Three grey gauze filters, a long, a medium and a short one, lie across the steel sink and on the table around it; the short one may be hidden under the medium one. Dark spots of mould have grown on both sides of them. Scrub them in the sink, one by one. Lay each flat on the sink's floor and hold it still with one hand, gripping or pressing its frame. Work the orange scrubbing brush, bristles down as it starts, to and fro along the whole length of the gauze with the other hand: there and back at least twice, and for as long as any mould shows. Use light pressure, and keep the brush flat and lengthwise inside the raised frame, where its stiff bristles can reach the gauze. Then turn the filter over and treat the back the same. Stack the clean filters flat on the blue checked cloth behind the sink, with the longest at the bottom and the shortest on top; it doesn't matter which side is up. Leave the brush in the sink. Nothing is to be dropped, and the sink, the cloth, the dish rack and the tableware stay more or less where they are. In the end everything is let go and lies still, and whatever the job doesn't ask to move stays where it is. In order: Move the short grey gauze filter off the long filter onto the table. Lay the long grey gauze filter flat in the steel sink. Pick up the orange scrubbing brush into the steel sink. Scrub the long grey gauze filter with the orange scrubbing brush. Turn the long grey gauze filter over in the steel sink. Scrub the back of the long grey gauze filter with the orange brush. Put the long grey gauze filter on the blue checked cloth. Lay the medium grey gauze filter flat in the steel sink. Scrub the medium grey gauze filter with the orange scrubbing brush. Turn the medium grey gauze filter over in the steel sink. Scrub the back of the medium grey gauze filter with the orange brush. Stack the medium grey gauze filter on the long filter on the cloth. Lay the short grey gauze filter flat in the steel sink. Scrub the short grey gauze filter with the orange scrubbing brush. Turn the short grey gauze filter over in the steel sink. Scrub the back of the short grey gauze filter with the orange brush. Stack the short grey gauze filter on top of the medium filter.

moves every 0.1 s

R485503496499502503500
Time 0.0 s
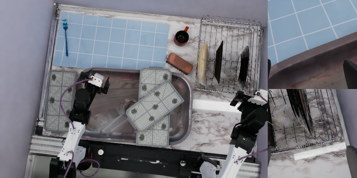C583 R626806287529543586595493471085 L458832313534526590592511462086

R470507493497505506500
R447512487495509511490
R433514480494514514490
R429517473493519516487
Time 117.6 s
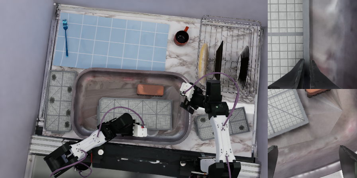C583 R558834283431568526540505592069 L502869246571571498498500400007

R547479470497510493500 L497434497
R528485479498505494500 L502420502
R514488487500502496500 L502416504
R505488494502500497500 L496428510501500501493
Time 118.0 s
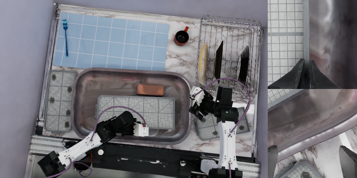C583 R567833277436572526546509588069 L503848248571570499499500400007

R504487498504500497500 L492438517
R503486500505500497500 L489453533502501501493
R503486501505500497500 L489464545503503500493
R502487502505500498500 L489476559505505499493
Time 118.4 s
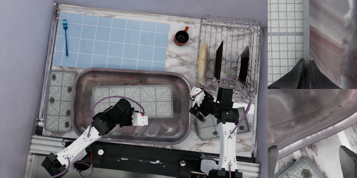C583 R568831277437572528546507588069 L499836262568573504505501400007

R501491501503499499500 L491481566506507498493
R501498500 L495481572508509496493
L497480574510510494493
R500502501 L499479574511511493493
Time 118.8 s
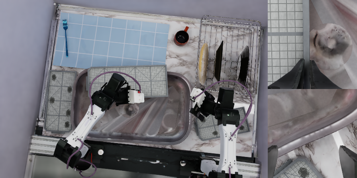C583 R568829277437572529546504589069 L494837287566575507506504400007

R500502501 L499478575512510493493
R500502501 L500477575512510494493
R500502501 L500478576512509494493
R500502501 L499479575511508494493
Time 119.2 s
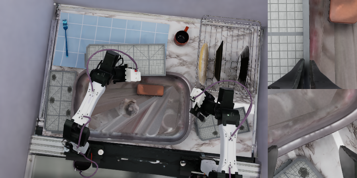C583 R568829277437572529546504589069 L491837314567573512503513401007

R500502501 L498482573509508494493
R500502501 L499489559506507495493
L500496546504507495493
L503508522499506496493
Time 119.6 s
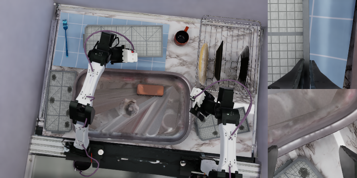C583 R568829277437572528546505589069 L488841337568572514502518402007

L506514509496506495493
L508519499493505495493
L509520497492504494493
L508516498490503494493
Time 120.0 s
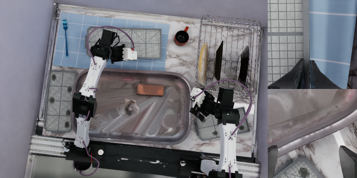C583 R568829277437572528546505589069 L487855338567574505500507400007

L508512498488503494493
L508498499491503494493
L508488496495503494493
L507479491498503494493
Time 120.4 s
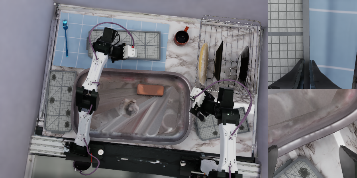C583 R568829277437572528546505589069 L487863339567574498500498400007

L508474493500503494493
L509473496502503493493
L508473496502502494493
L508476498502502494493
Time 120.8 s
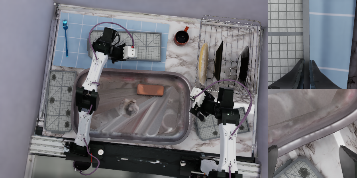C583 R568829277437572528546505589069 L488861337569572496499496400007

L506480499502501496493
L504482500503501497493
L502487500503501498493
L501492500
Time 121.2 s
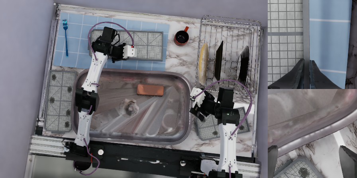C583 R568829277437572528546505589069 L489857337571570496498497400007

L500496500
hold
L499503499
L499504499
L499504499
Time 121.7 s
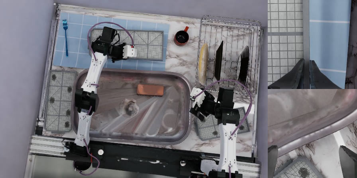C583 R568829277437572528546505589069 L490856337572570497497498400007

L499503500
L499502501
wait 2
L501512502
L501523503
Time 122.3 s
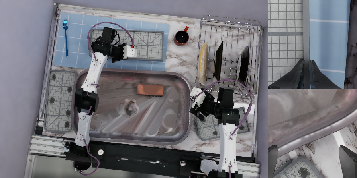C583 R568829277437572528546505589069 L489857337572570496497497400007

L501522504
L501522506
L502520509
L502524507
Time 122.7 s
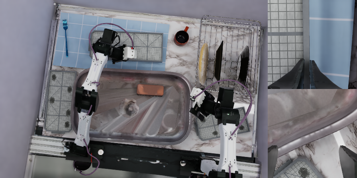C583 R568829277437572528546505589069 L489862337572570496497497400007

L501519506
L501517506
L500517505
L499520502
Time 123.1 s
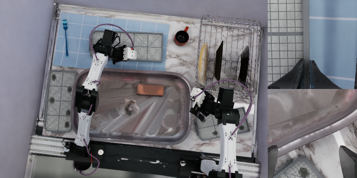C583 R568829277437572528546505589069 L490866338572570497497498400007

L499517501
L500515502
L500513503
L499514502
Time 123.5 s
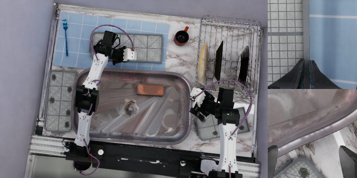C583 R568829277437572528546505589069 L489869337572570497497498400007

L499514501
L499511501
L499509500
L499508500
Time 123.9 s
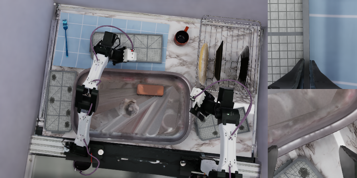C583 R568829277437572528546505589069 L489870337572569497497500400007

L499508500
L499508500
L499508500
L499508500
L499508500
L499508500
L499507500
L499503500499499501523
L499499500499499501523
L499497500498499501521
L499495499
